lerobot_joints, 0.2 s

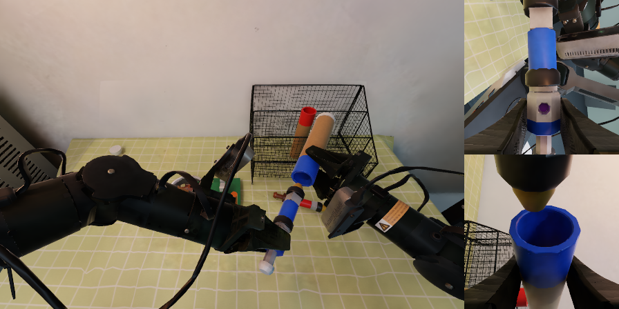R joints 20 61 -14 -20 -46 -78, 273 -121 262, 81 59 0, 0 0 100, 40. L joints -43 71 -47 -74 50 16, 121 -29 264, -11 -88 -46, -23 -43 87, 27. Camera 20 22 548, 69 2 -73, 1 -100 -2
{"right_j1.pos": 20.2, "right_j2.pos": 61.3, "right_j3.pos": -14.3, "right_j4.pos": -19.7, "right_j5.pos": -45.6, "right_j6.pos": -77.5, "right_grip.pos": 40, "left_j1.pos": -43.4, "left_j2.pos": 71.4, "left_j3.pos": -46.5, "left_j4.pos": -73.9, "left_j5.pos": 49.8, "left_j6.pos": 16.4, "left_grip.pos": 27}

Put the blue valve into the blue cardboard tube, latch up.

{"right_j1.pos": 20.2, "right_j2.pos": 61.3, "right_j3.pos": -14.3, "right_j4.pos": -19.7, "right_j5.pos": -45.6, "right_j6.pos": -77.5, "right_grip.pos": 0, "left_j1.pos": -44.5, "left_j2.pos": 70.4, "left_j3.pos": -45.2, "left_j4.pos": -76.3, "left_j5.pos": 47.2, "left_j6.pos": 19.9, "left_grip.pos": 24}
